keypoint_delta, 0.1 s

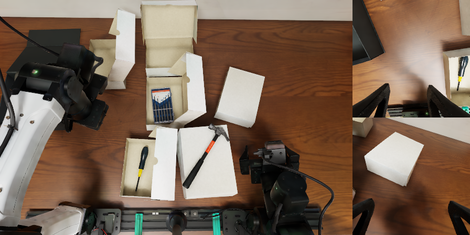R 275 653 134, 9 48 88, 96 -29 6, 90. L -214 593 204, -8 99 10, 95 11 -29, 44. Camera 790, 3 94 33, 100 -3 0

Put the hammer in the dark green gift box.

R500500500 L565469469513494518522501517
